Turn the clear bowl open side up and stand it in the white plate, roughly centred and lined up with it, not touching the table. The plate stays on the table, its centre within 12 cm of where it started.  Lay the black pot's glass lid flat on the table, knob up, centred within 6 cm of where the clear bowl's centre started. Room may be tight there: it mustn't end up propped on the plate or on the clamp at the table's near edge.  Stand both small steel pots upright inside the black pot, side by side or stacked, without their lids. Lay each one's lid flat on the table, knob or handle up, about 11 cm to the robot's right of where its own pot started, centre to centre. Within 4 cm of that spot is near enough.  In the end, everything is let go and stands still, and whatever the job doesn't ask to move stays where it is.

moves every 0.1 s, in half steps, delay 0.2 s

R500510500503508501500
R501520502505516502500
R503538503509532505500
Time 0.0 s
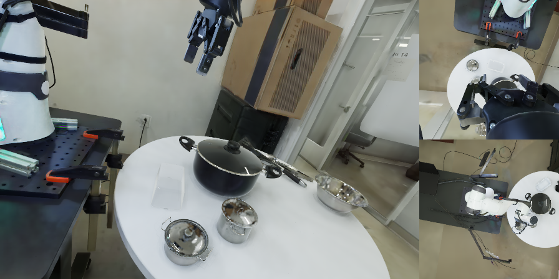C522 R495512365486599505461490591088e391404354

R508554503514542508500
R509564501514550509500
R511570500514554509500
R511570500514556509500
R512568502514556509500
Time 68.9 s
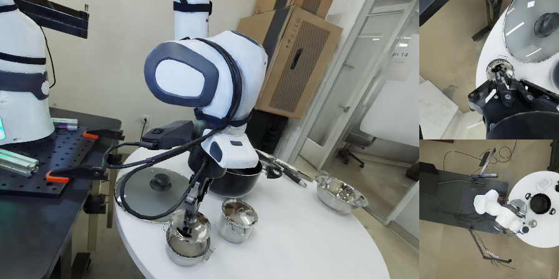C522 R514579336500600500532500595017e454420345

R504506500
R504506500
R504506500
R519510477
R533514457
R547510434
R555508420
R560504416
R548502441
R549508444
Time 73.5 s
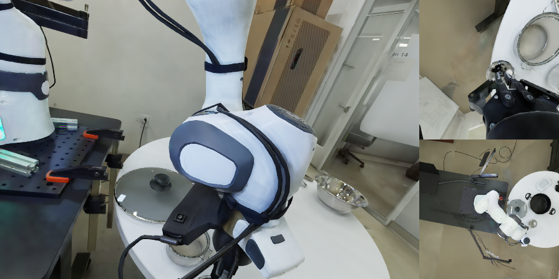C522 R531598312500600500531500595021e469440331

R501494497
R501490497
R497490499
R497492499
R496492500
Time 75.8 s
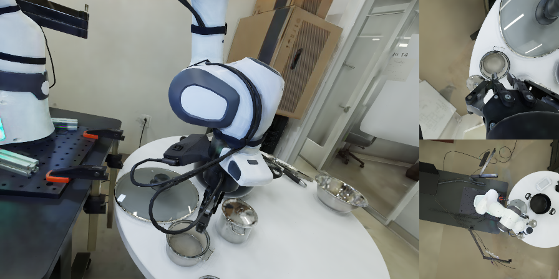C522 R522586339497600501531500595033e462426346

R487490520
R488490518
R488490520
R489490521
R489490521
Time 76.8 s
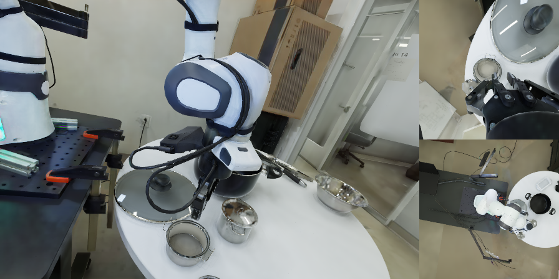C522 R519585346497600500532501595033e461424350

R497492503
R495494504
R495496504
R497498503
hold
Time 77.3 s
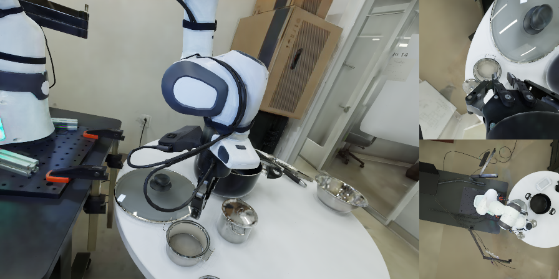C522 R518584346499600500532500595033e460424351

hold
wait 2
R504520499
R506538498
R508558499
R508576499
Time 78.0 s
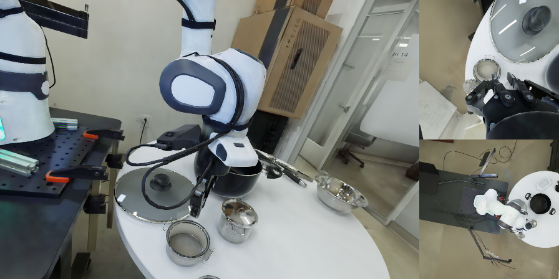C522 R518584346500600500533500595033e460424351

R513584499
R516584498
R519566499
R519546499
R517530500
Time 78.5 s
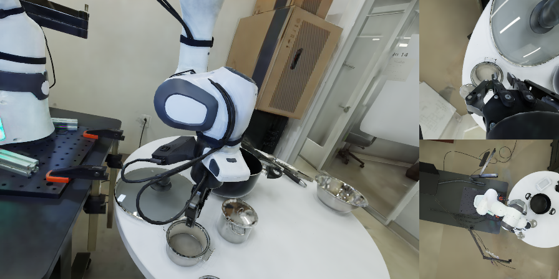C522 R517593346500600500533500595033e466429351

R514520499
R513518499500498500466
R511518500500498500466
R508518499500498500470
R506514500500498500480
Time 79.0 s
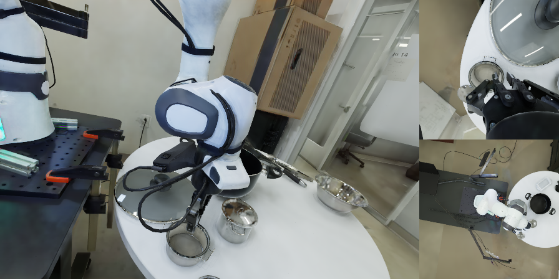C522 R519596346500600500532500595025e468432350

R504510499500498500489
R498510501501500502490
R496508501501500502490
R496508501501500502490
R496508501
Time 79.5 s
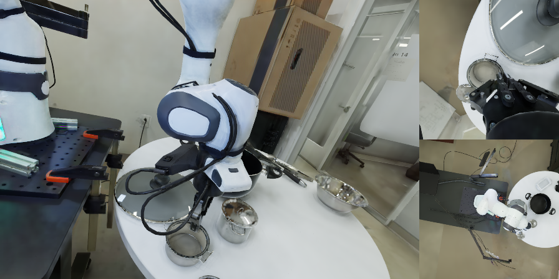C522 R520597346500600500532500595010e469433351

R496508501
R496508501
R496508501
R496508501
R496508501
R496490501
R496472501
R496444501
R496416500
R494404500
R490402502
R480422504
R475444503
R473460502
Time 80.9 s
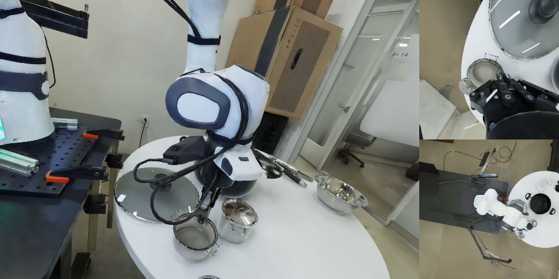C522 R523589345501600499532500595010e465428351

R473470502
R477472502
R479472502
R485472500
R491476499
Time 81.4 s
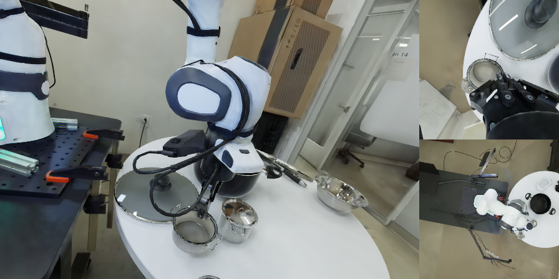C522 R521586346500600500532500595010e462426351

R496484500
R498492501
hold
R503506501
R503506501
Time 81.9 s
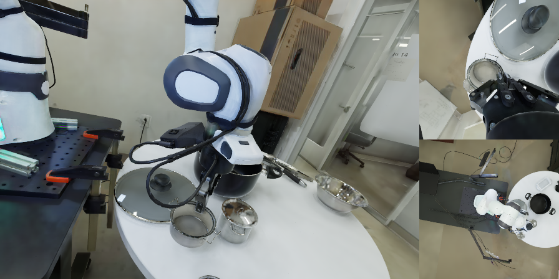C522 R519582346500600500532500595010e459422351

R504506500
R504506500
R504506500
R504506500
R504506500
R504506500
R511494522500492500490
R518480540500484500490
R527466563500476500490
R529452574500470500490
R529442579497468499490
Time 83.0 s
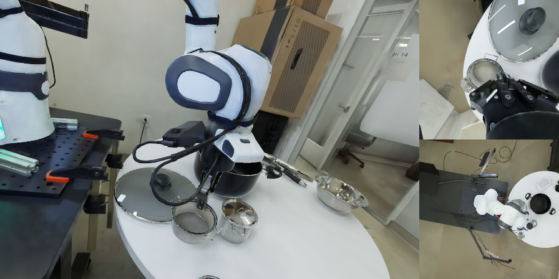C522 R520582349500600501528499596010e459422352

R519450553497476499490
R521438565496472500490
R525428580496464500490
R534414603496458500490
R539406616496454500490
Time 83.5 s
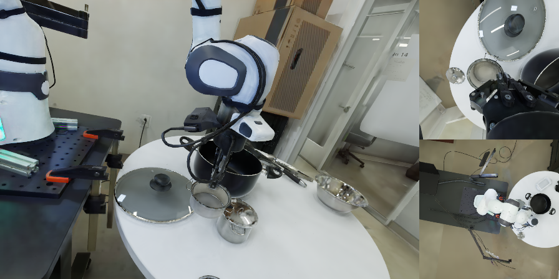C522 R526575364500600502511498599010e456420357

R540404618496454500490
R540406613495452498490
R537422599495456498490
R534436586496460500490
R531450574496464500490
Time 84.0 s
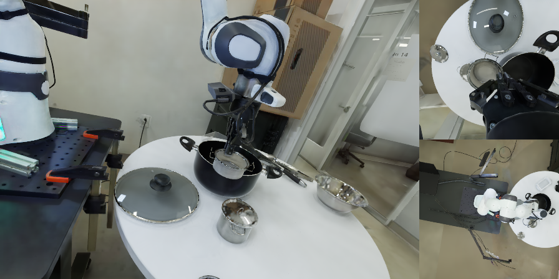C522 R533560388499600502483498598010e451416363

R524466544496474500490
R526494544495472498490
R529520551495468498490
R529532553496466500490
R529558551496468500490
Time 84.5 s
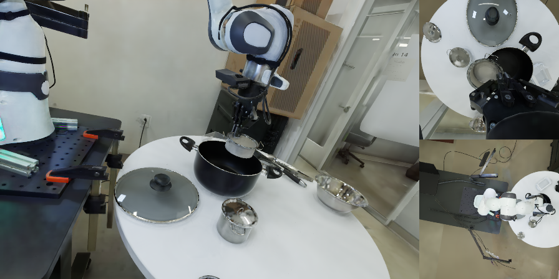C522 R537552402500600502463498593010e451416366

R528576543496470500490
R529588536496472500490
R531598529497478497490
R532602522498482494490
R529592514498486494490
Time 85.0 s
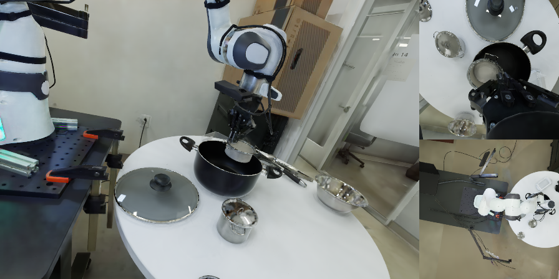C522 R538562411497600501446498584010e459423369

R527592509498490494490
R526590505498492494490
R525572503498494494490
R522568502497496493490
R522560502497496493490
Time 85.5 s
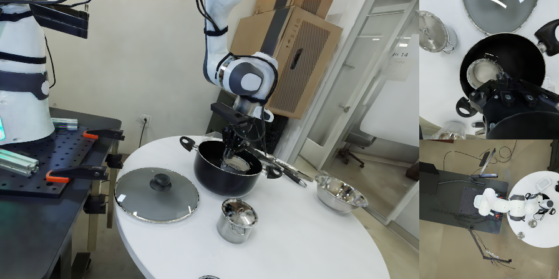C522 R540579414497600501441497581010e469433372

R522554500497496493490
R520546501497498493490
R520534501497498493490
R520528501497498493490
R517524500497498493490
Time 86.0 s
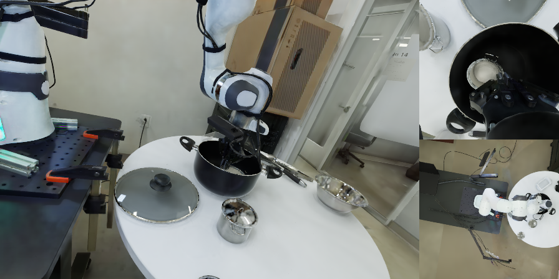C522 R540590414497600501440497580010e474440374

R517522500497498493490
R517524500497500493490
R517524500497500493490
R516524498497500493490
R514518499497500493490
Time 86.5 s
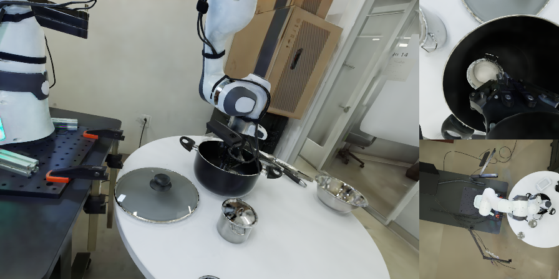C522 R540594414497600501440497580010e475443374

R514512499497500493490
R513510499498500494490
R513510499498500494490
R513510499498500494490
R510510498
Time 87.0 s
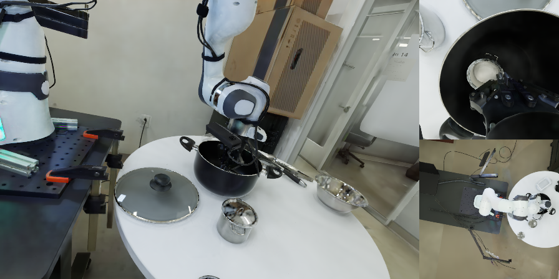C522 R541595414497600501440497580010e476444375

R506508500
R502506499
R502506499
R501504497
R501504497
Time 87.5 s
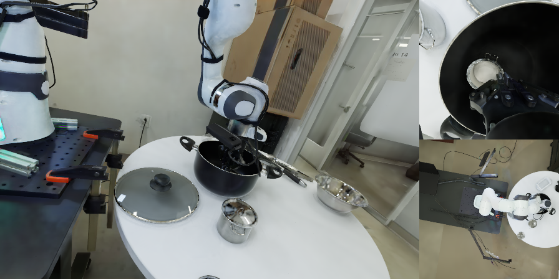C522 R542596414500600500440500580010e476445376

R499504498
R499504498
R499504498
R499504498
R499504498
R499504498
R499504498
R499504498500500500515
R499504498500500500515
R499504498500500500514
R500498500500500500506
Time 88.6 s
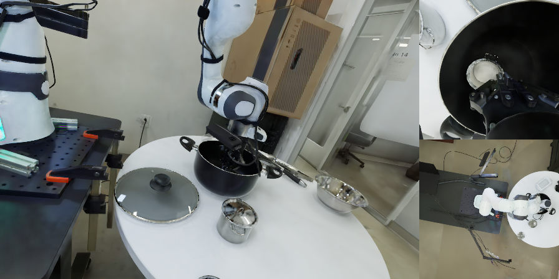C522 R542596414500600500440500580014e476445376

R501490504
R501484504
R500484504
R496486501
R494488500
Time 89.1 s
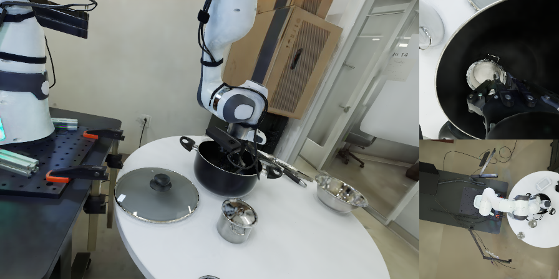C522 R543598414500600501440500580024e477447376

R493490498
R492492497
R490470495
R490450495
R491420495
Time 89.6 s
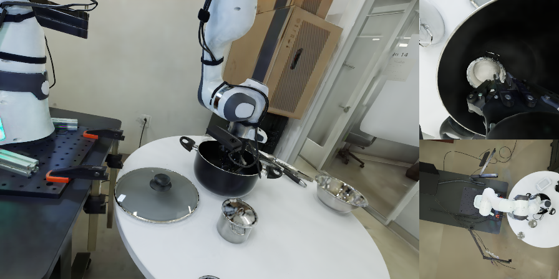C522 R544597414501600501440500580024e476445376

R491396493
R489380483500502504511
R487374473501502504511
R489386438501504504508
R489402407503506503500
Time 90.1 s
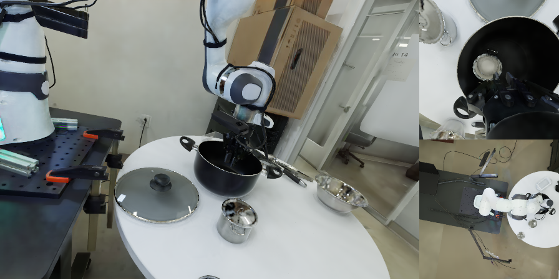C522 R544582414501600499440501580031e471436374

R489440390503506503500
R488472389504504505500
R490494397504504505500
R489504433504502505500
R495508438
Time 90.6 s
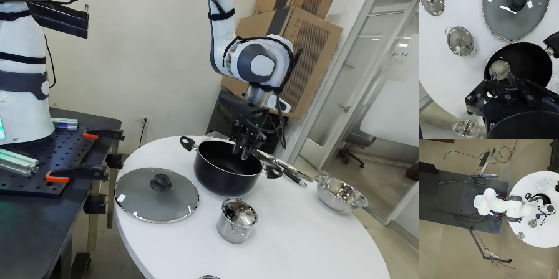C522 R545567397501600498444502583036e462425366

R500508434504502500500
R503508419
R505506436
R507504431506504498500
R508502428506504498500
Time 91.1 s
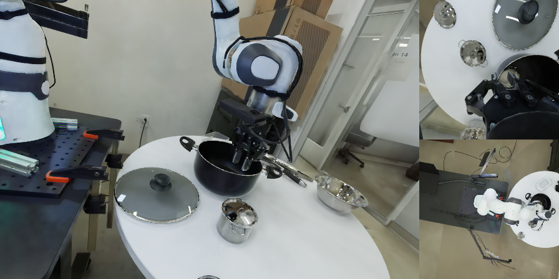C522 R544568383499600498446501584036e462424361

R508500417506504498500
R507500435506502498500
R506500440505502496500
R507498448505502496500
R507498452505502496500
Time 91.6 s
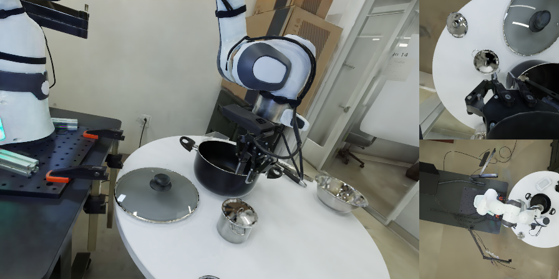C522 R545568369498600498448501586036e461424356

R508498454506500498500
R506498461506500498500
R507498467506500498500
R506504476
R506508483
